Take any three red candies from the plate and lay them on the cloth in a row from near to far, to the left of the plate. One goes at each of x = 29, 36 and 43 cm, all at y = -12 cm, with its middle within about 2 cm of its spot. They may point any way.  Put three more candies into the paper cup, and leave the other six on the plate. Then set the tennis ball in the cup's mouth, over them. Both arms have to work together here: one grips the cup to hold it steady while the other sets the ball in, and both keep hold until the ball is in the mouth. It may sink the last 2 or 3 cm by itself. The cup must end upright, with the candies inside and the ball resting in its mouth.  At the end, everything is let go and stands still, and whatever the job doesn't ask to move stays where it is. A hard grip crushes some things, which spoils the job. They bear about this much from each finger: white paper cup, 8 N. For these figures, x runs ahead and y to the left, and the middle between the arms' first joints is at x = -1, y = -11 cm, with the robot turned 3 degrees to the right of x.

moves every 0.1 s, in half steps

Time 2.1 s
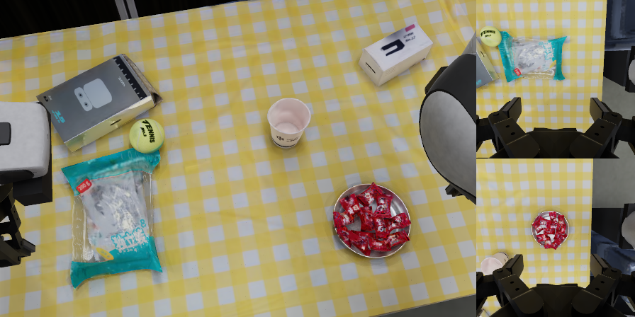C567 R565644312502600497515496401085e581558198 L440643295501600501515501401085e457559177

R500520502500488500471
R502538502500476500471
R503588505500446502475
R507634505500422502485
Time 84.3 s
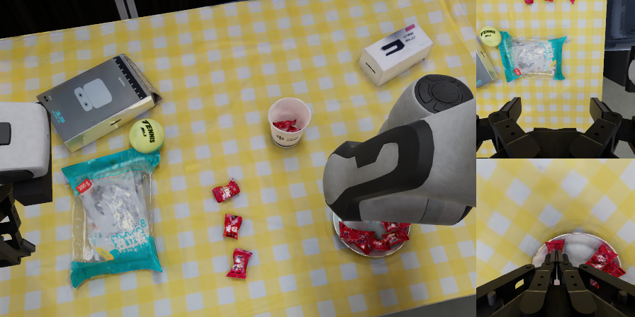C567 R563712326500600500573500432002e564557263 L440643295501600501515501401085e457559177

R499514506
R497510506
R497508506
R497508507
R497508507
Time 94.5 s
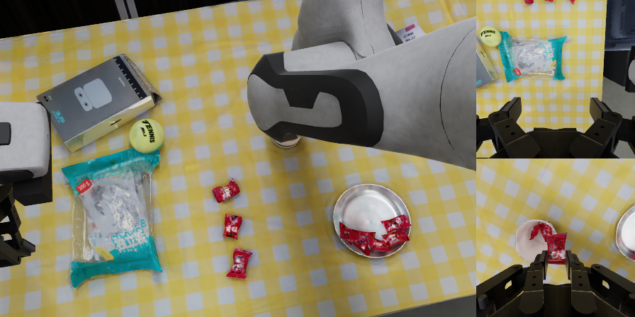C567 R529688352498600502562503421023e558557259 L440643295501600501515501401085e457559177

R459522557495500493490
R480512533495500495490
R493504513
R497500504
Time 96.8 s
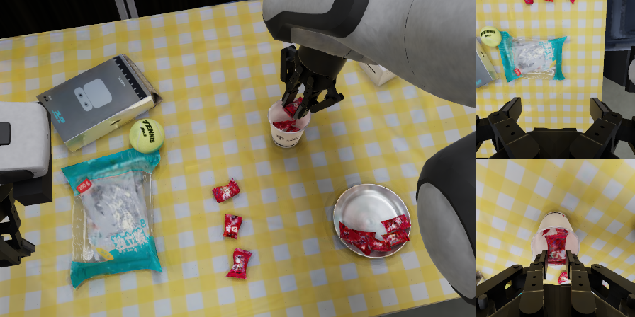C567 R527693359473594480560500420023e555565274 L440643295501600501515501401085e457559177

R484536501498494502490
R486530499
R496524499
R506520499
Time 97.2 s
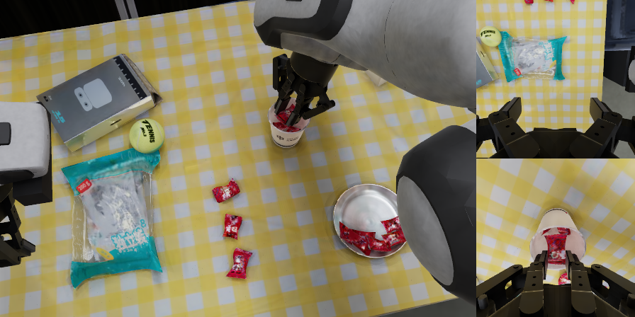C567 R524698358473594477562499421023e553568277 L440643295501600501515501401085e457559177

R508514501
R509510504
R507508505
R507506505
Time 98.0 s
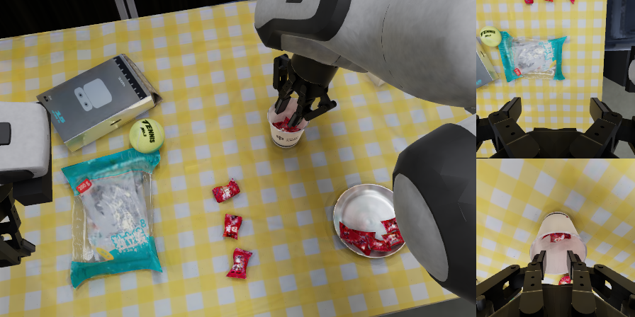C567 R525699359473594479562500422028e552568277 L440643295501600501515501401085e457559177

R505504497
R503502496
R501500496
R501498496
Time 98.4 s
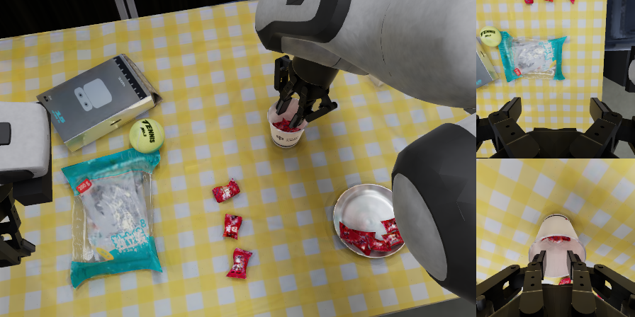C567 R525699359473594479562500422028e552568277 L440643295501600501515501401085e457559177

R498496498
R498496498
R498496498
R498496498
R498496498
R498496498
R498496498
R498496498
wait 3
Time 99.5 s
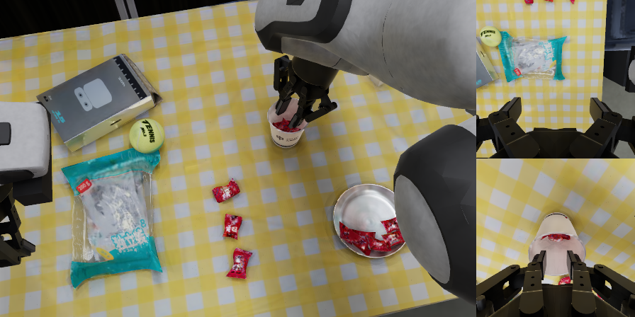C567 R525699358473594479562500422028e553568277 L440643295501600501515501401085e457558178

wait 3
R502480500 L507512518500510500500
R502458502 L512526535500520500500
R515446505494504511500 L524556576500544500500
R529440506486510520500 L536582609498562502500
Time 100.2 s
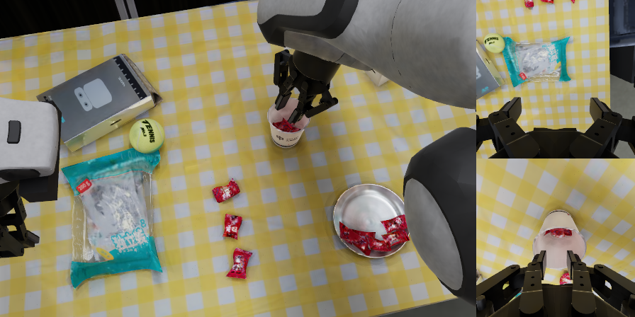C567 R525695359471593480561502421028e555567276 L442645300501600504504504400085e456557182

R547462509468522551540 L544604633494574501500
R559486519455534577540 L546614645491580502500
R569510531447540596540 L542618653491582502500
R573530542444542603532 L540618656491582502500
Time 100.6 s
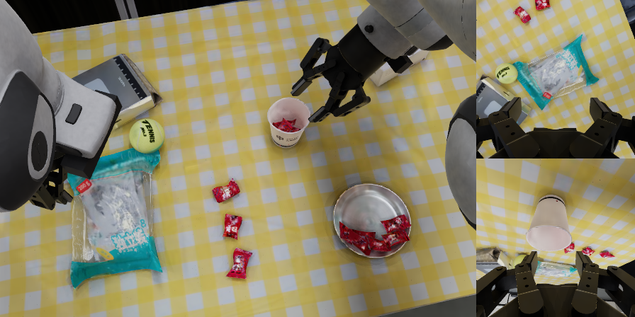C567 R533689358434570471543504410055e564570283 L449659318501600503465503406085e452551206

R561562544455532585523 L537616658493582503500
R547586543467520565514 L537614660493582503500
R518594534480506539500 L538614656495578503500
R495588526488496522500 L538612652496572501500
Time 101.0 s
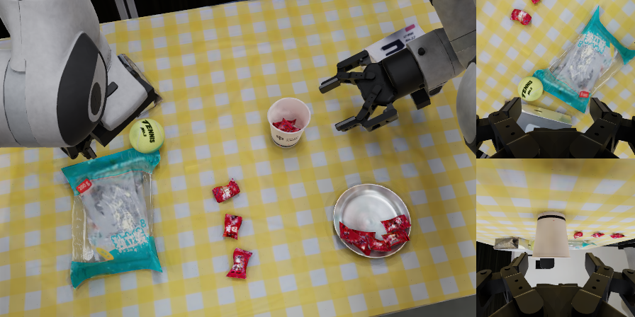C567 R543700362413542474528500404073e575586299 L455674339500600501431501428085e453553234

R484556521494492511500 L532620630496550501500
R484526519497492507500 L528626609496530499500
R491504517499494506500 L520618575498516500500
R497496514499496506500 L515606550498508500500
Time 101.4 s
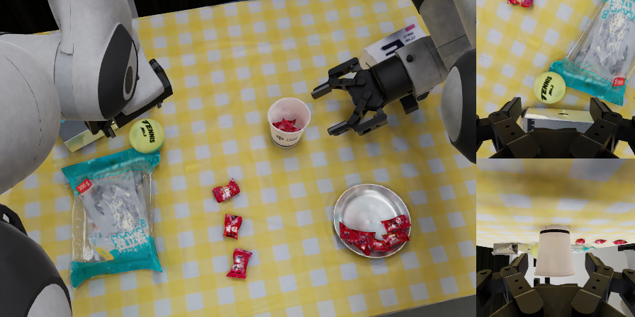C567 R541705363413540472530500405073e575592303 L458691352499600500421500439085e455561254

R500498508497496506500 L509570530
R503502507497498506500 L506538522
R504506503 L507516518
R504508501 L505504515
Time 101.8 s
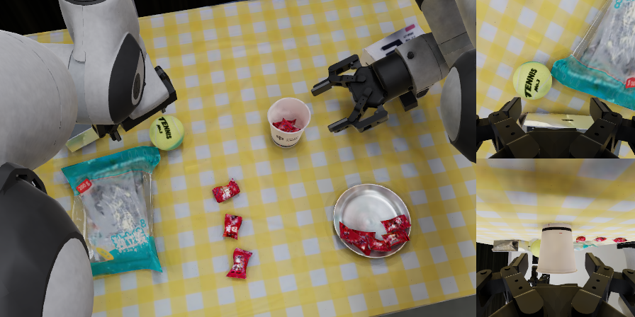C567 R541705364412538471531501405073e575593304 L459697354499600499420499440085e455564260

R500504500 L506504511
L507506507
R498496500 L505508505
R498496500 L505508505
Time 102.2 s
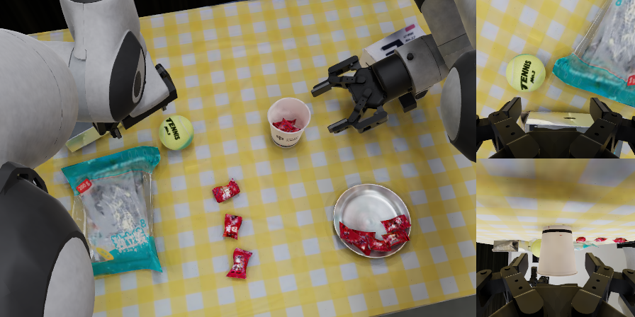C567 R541706364412537471531501405073e576595305 L459697355499600500420499441085e455565260

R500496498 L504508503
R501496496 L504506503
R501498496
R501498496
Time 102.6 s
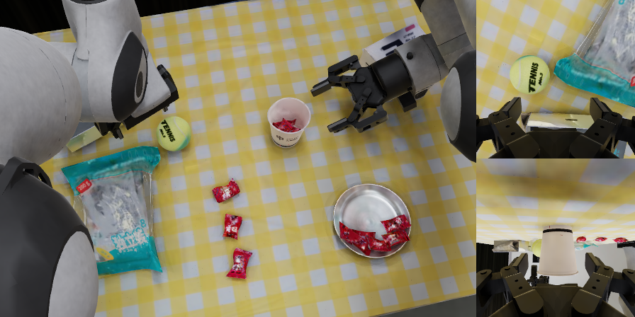C567 R541706365412537471531500405073e576595305 L460698355500600499419499441085e456565261

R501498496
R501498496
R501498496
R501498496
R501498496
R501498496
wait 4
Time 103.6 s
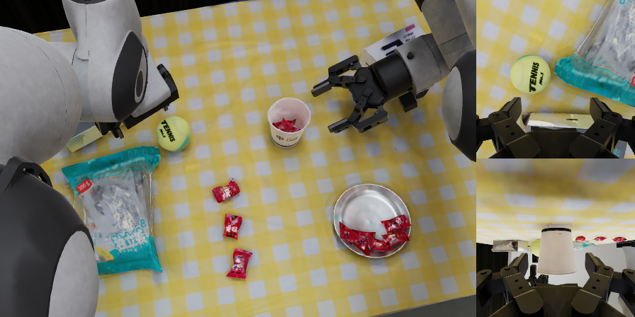C567 R541705364412537471531500405073e576594304 L460698355500600500419500441085e456565261

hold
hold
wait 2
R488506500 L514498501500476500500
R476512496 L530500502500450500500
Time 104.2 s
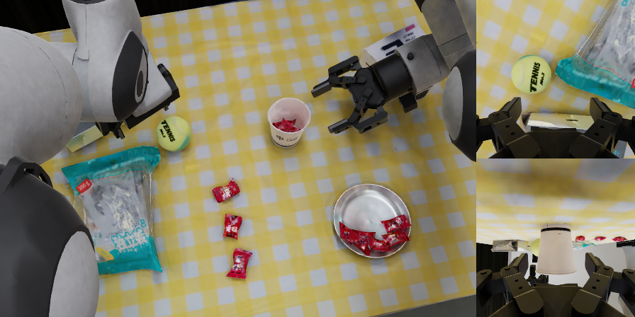C567 R541705364412537471531500405073e576594304 L460698355500600500423500437085e456565261

R457516490 L550500503500418500500
R444518485 L562502506500398502500
R436514484 L557514509500386502500
R434510485 L547526511500380502500
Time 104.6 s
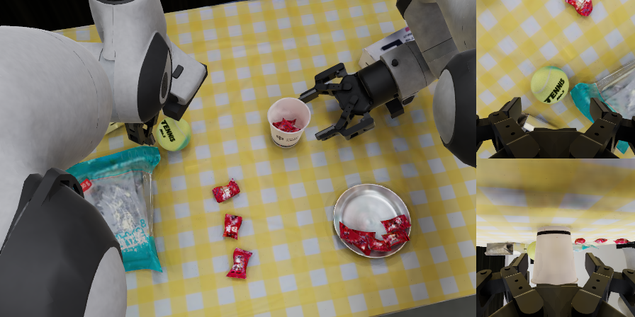C567 R534708361413537469533499406073e573593304 L470698355502600500461500408085e460566261

R437506488 L524544511499380504500
R441504489 L506558511499380504500
R452504493 L493560513499416504500
R462502495 L491558515499450504500
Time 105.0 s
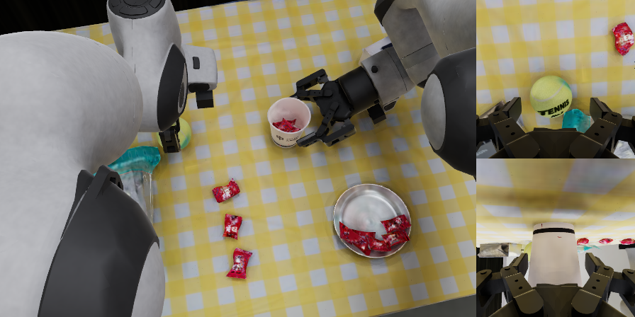C567 R526709358413538469533499406073e570592303 L473704355501600500511500401085e464568264

R470502498 L491548515499474504500
R476500499 L493538515500486502500
R477500502 L493530513500490502500
R477500502 L494526511500492502500
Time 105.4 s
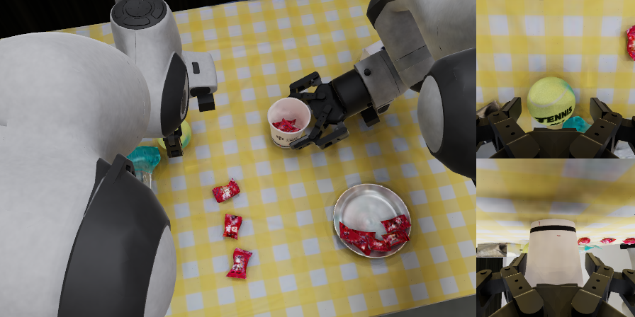C567 R523709357413538469533499406073e569591302 L473709355501600500517499401085e465571267

R481500505 L494518509500494502500
R485500505 L494514509502494502500
R489502506 L496510509502494502500
R493502507 L496508509500494502500
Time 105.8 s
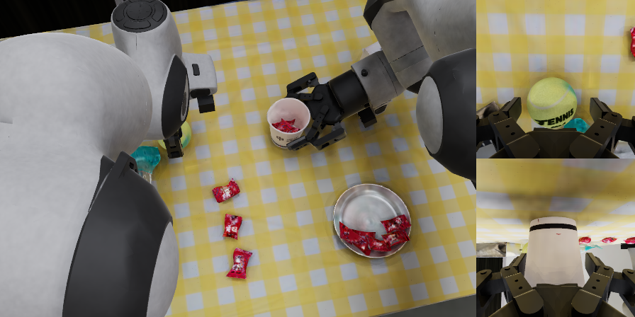C567 R522708357413538469533499406073e568591302 L473710355501600500517500402085e466572267

R493502507 L497508507
R492502509 L497508507
R493502507502502500492 L495506507500496502460
R495502503502500500492 L495506505500498502460
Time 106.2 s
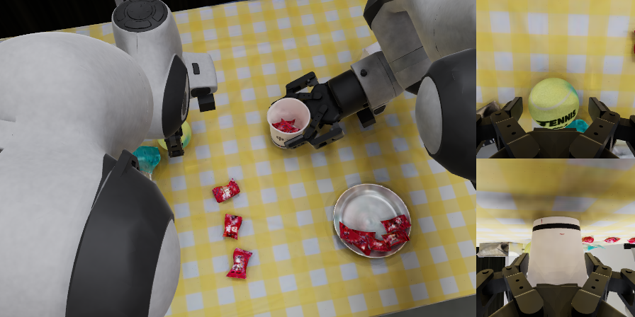C567 R521708357412537470531499405068e568591302 L472711356501600500519500402077e466572268

R498502502502500500494 L497502504500498502460
L498500502500500502460
L500498500500500502460
L501500496500502502460
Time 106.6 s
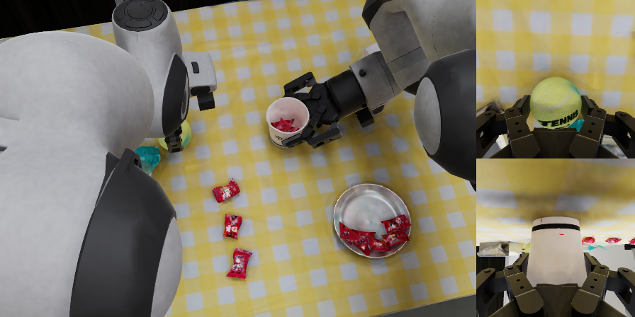C567 R521708358412537471531500405065e568591302 L472711357501600500520500402061e466573268

L501500496500502502460
L499500496500502502460
L498500498
L496500497
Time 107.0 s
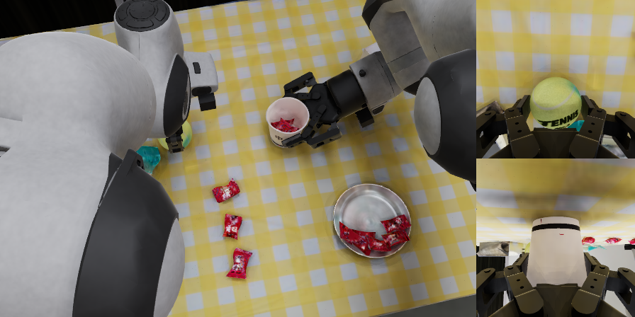C567 R521708358412537471531500405065e568591302 L472711356500600500520500402061e466573268

L496500497
L496500497
L496500497
hold
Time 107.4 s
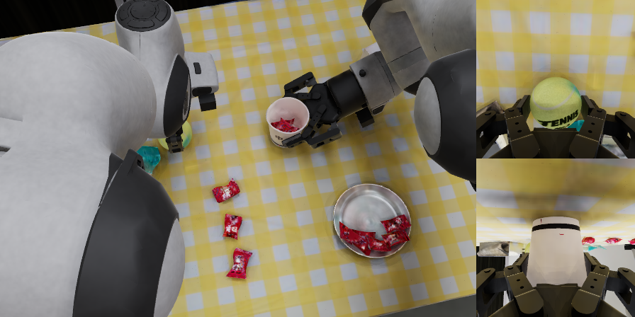C567 R521708358412537471531500405065e568591302 L472711357500600500519500402061e466573268

hold
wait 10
L501480496
L501460496
L505412497
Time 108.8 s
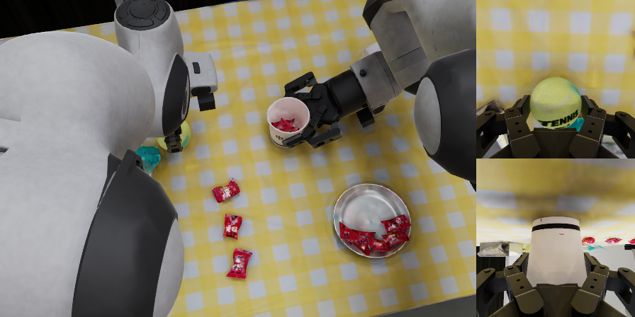C567 R521708358412538471531500405065e568591302 L472710356499600499519499402061e466572267

L510368500
L540350504
L568352505
L617392506502498498490
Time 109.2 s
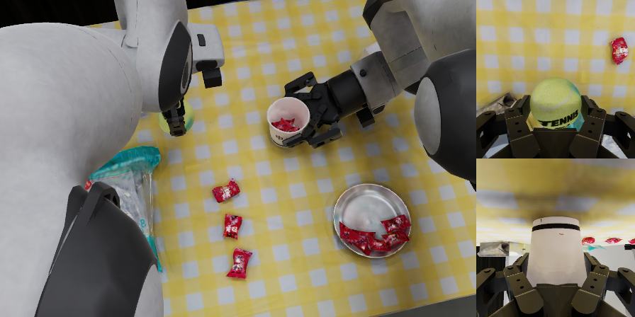C567 R521708358412538471531500405065e568591302 L477692356500600499520499402061e465565259

L653434509
L679470512500498500490
L692490516500496500490
L689500524
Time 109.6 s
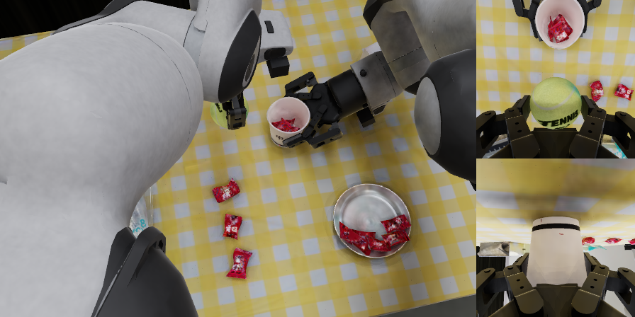C567 R521708358412538471531500405065e568591302 L502686355500600500521500402061e471565257

L681502532
L644502535
L609500535500496500490
L563498532
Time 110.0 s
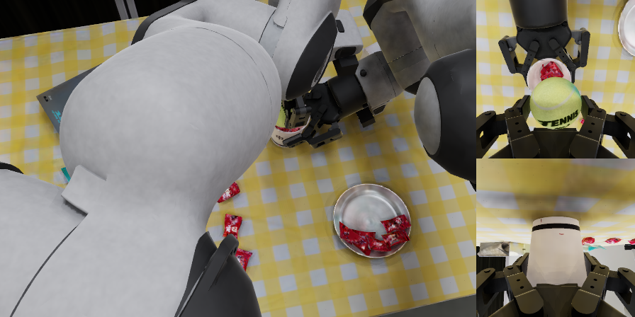C567 R521708358412538471531500405065e568591302 L523687356500600500522500403061e478569260

L531496528
L514494525
L510492520
L509492518
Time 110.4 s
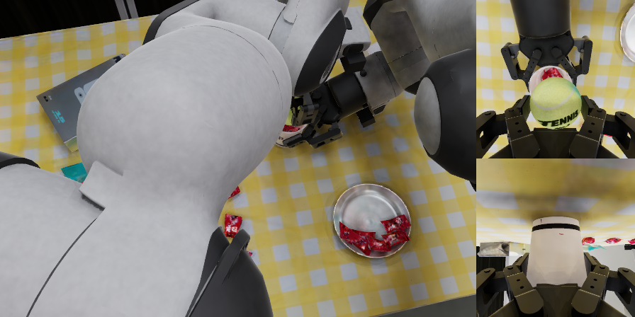C567 R521708358412538471531500405065e568591302 L525687357499600500523500403061e480571261

L509492518
L509494516
L508496512
L505500505
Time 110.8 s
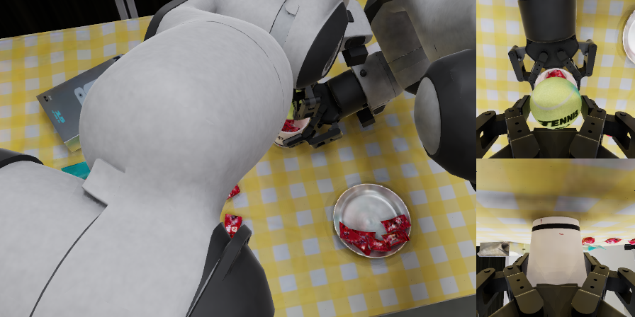C567 R521708358412538471531500405065e568591302 L526686359500600500524500403061e480572262

L504502501
L503502496
L503500496
hold
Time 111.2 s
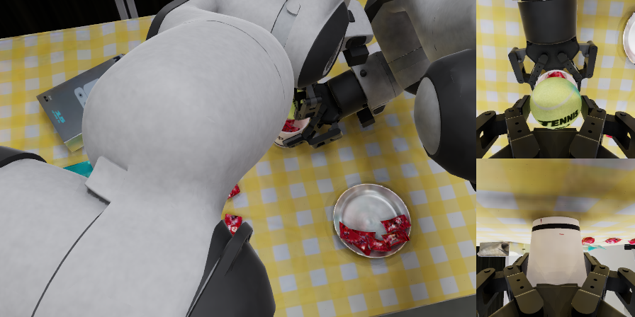C567 R521709358412537471531500405065e568591302 L526687360500600500523500403061e480572262

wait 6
L496512499
L494526499
L494540499
L494552499
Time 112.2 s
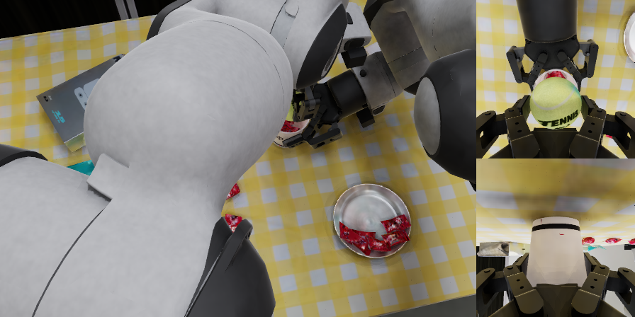C567 R521709358412537471531500405065e568591302 L526689359499600499524499403061e480573263

L498550500
L500544502
L502534502
L502528502
